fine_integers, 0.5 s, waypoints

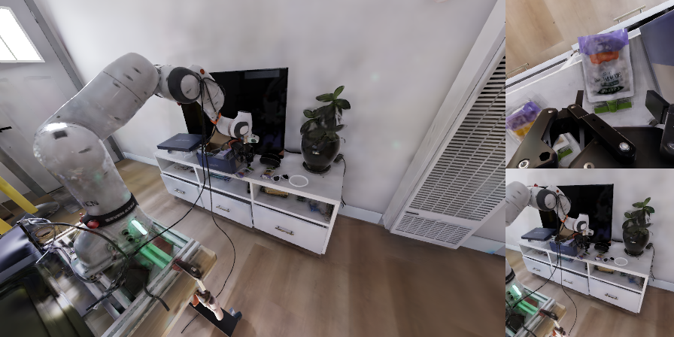R 683 -54 566, -4 8 -100, 39 92 6, 77. Camera -98 -589 1121, 72 44 -54, 48 -87 -7
68312,-5426,56615,-6146,-30255,-1161,7674

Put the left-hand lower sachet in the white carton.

67291,-5015,50107,-5793,-29512,-1460,7680
